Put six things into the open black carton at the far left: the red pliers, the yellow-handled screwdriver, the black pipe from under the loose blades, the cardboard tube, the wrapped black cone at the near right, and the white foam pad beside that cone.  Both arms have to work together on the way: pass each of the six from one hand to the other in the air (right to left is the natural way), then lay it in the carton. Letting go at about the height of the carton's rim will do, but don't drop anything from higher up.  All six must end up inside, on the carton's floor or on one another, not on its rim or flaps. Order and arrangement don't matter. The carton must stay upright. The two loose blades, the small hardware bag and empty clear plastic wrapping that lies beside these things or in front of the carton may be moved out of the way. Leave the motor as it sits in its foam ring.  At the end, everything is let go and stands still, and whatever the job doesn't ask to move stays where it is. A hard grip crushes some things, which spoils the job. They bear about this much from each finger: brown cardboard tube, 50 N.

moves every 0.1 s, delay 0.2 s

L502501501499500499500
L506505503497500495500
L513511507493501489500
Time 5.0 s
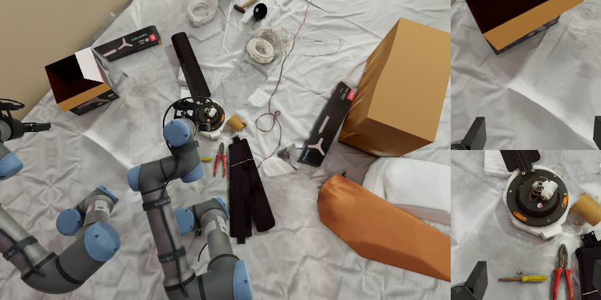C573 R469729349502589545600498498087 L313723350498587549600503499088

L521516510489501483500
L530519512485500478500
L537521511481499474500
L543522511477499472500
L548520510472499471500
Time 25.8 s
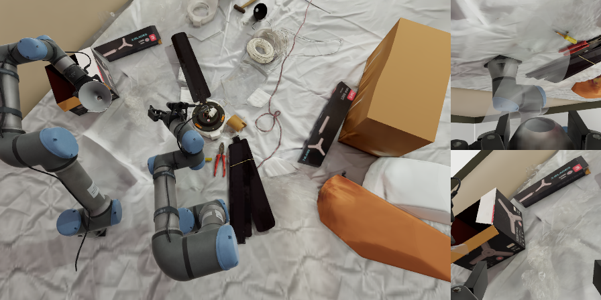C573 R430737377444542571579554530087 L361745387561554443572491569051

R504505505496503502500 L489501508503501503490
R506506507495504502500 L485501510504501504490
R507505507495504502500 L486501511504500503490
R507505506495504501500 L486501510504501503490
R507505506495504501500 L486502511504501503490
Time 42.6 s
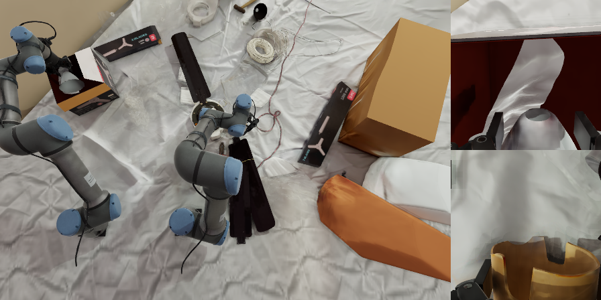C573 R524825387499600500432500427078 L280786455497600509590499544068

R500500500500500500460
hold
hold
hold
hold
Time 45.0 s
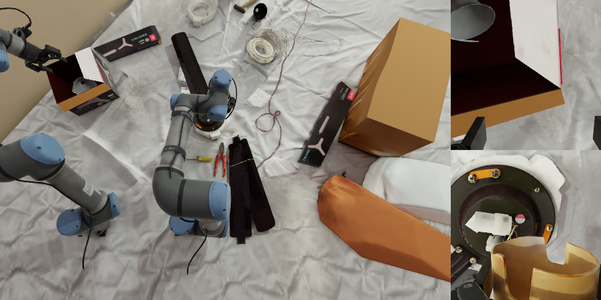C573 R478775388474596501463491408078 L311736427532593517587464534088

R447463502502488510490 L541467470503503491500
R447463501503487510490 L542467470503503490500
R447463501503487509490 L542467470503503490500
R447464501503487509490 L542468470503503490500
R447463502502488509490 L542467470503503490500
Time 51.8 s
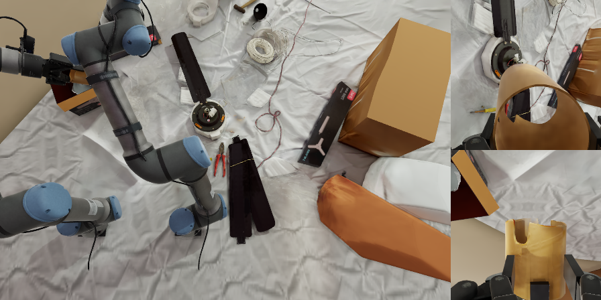C573 R387682390438576483526500403044 L370691385574564519562424516068

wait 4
L490509509501500502490
L463533534503502509490
L423567566505505518490
L387599589506509526490
L418571561504506519490
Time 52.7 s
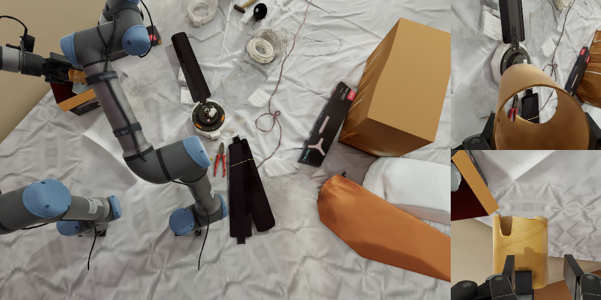C573 R387682389438577483526500403044 L362698392570569520568428513068

L408582560504507520490
L390597562503509523490
L404585552502508520490
L414576539500507518490
L421570531500506516490
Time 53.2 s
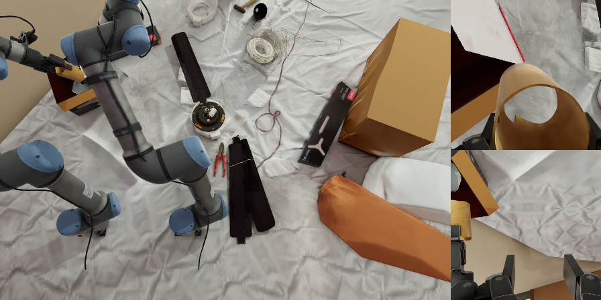C573 R387682389438577483526500403044 L316740424544588518590456498068

L420572530499506515490
L464532511500502507490
L490508503
L498501500
hold
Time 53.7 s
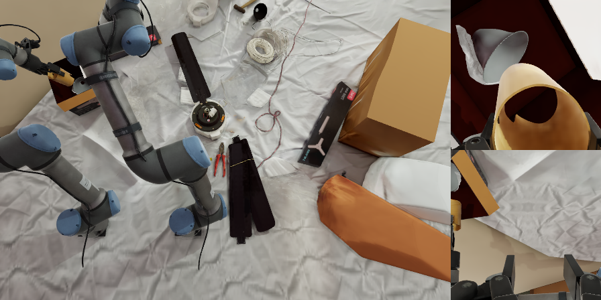C573 R387682389438577483526500403044 L288764436527595515596474491068

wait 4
R501502502
R505506505502499500500
R511512511504498500500
R518519516506496499500
R524524521508495498500
R529531525509494497500
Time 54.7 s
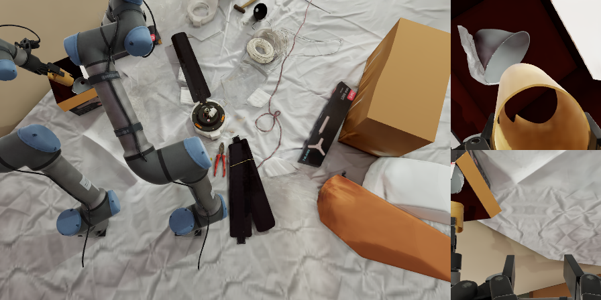C573 R390685392438577485527503404044 L288764436526595515596475491068

R535538528511493496500
R542542529512492496500
R548547529513490495500
R554550529513489495500
R560554527514488493500
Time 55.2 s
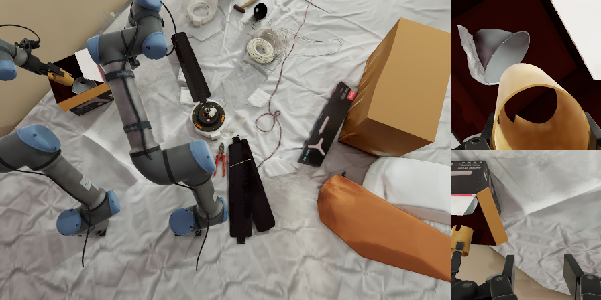C573 R405701403444583491538517409044 L288764436526595515596475491068

R566558524514487493500
R570561520513486492500
R574564515512485491500
R577565510512484490500
R580566503511484490500
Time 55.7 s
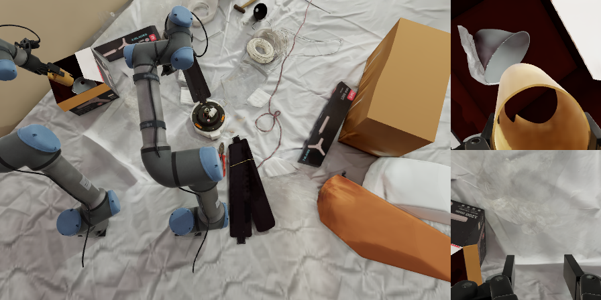C573 R434727414455589499558529424044 L288764436526595515596475491068

R581566497510483490500
R581565490509483489500
R580564484508482489500
R578562477506482489500
R575561472505482489500
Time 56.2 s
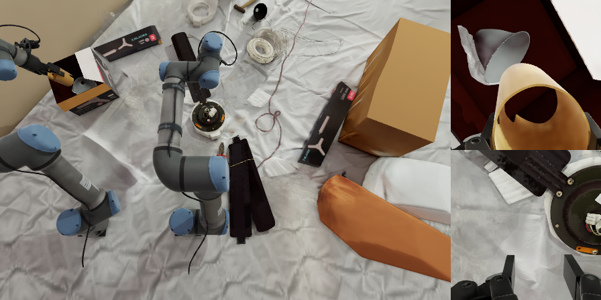C573 R471758413470595504581528448044 L288764436526595515596475491068

R571558467504483490500
R567554463503483490500
R562550460501484491500
R556546458500484491500
R551542457500485493500
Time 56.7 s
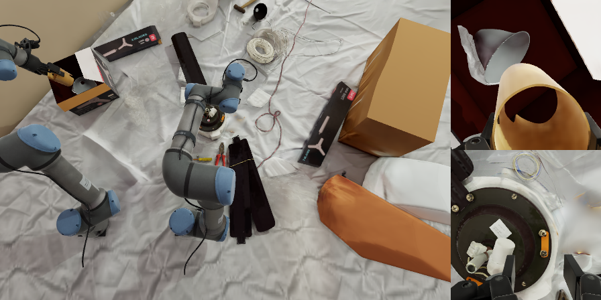C573 R504785399485599505595516475044 L288764436526595515596475491068

R544538458499486493500
R538533461499488494500
R532528464498490495500
R527523468499491496500
R520518474499493497500
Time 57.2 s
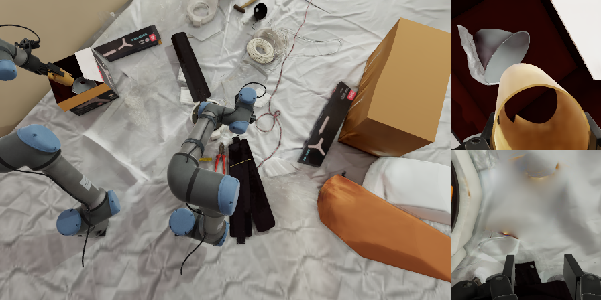C573 R525803380496600501600504497044 L288764436526595515596475491068

R514513481499495497500
R509507489499497499500
R504503495
R501501498
hold
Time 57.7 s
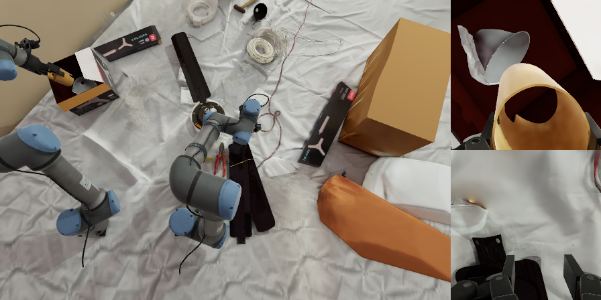C573 R532810370500600500600500506044 L288764436526595515596475491068

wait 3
R501506501 L501501500
R501512502 L501503501
R501517503 L501504501
R501517503 L501504500
R501517503 L502504500
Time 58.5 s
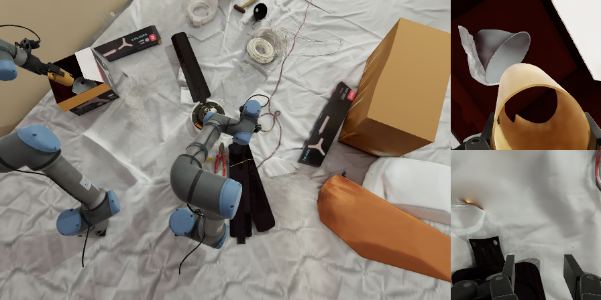C573 R532812370500600500600500506044 L288765436526595516596475491068

R501517502 L502504500
R501518502 L502504501
R500513501 L501504500
R499513499 L502505500
R497514497 L502506500
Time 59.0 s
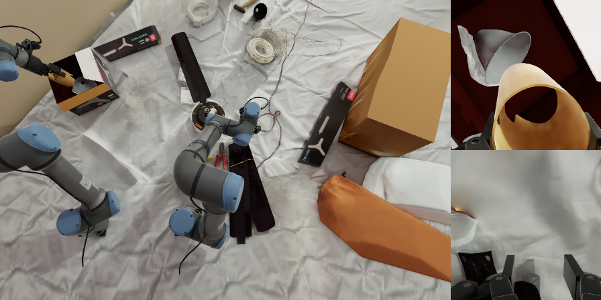C573 R533819372500600500600500506044 L288766436526595516596475491068

R497517497 L502507501
R497514497 L502506501
R498508492 L502509501
R498503487 L503511501
R499500490 L502509501
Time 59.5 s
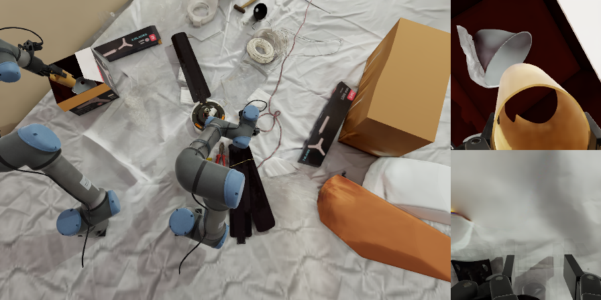C573 R532825371500600500600500506044 L288769436526595516596475491067

R501499490 L502505500
R502500488 L502504500
R502500483 L502504500
R501500484 L502504501
R501500484 L501504500
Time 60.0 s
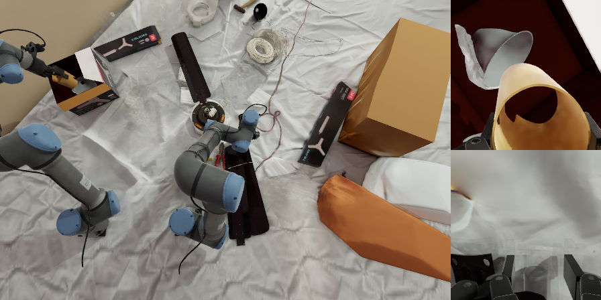C573 R532826365500600499600500506044 L289772437526595516596475491067

R501500484 L502505500
R502500483 L502504500
R501499489 L502503500
R501499489 L501503500
R501500488 L501504500
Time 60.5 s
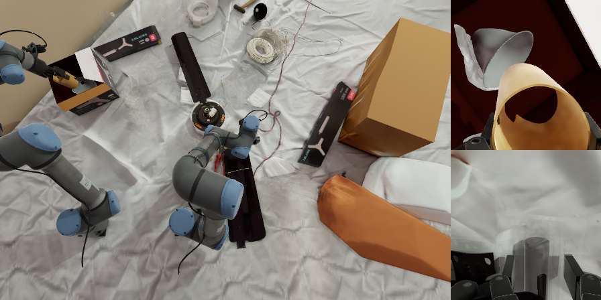C573 R532826358500600499600500506044 L289773437526595516596475491067

R502500483 L501504501
R502500483 L502504500
R502500483 L502504500
R501500484 L502504500
R501500484 L502504501
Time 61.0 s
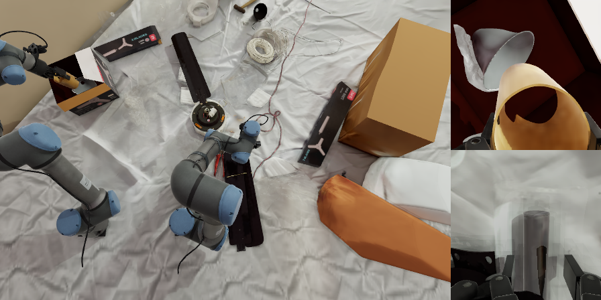C573 R532826351500600499600500506044 L289774437526595516596475491067

R501499489 L502503500
R502500489 L502503500
R501500487 L502503500
R501500483 L502504500
R501500483 L502505500
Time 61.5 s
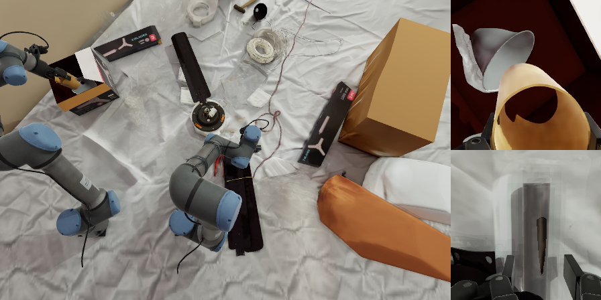C573 R533825346500600500600500506044 L289776437526595516596475491067

R502500484 L502505500
R502500484 L502505501
R502499484 L502504501
R501500489 L501503500
R501500489 L501503500
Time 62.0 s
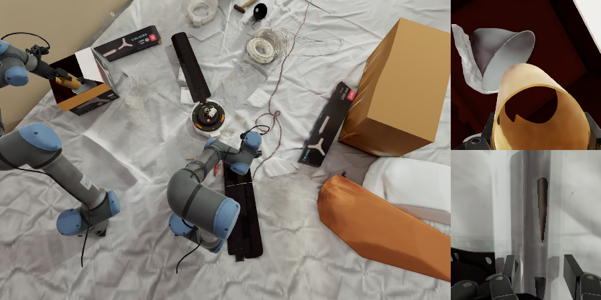C573 R533825338500600499600500506044 L289777438526595516596475491067

R501500487 L501504500
R501500483 L501504500
R501500484 L502504500
R501500484 L502504500
R502500483 L502505500
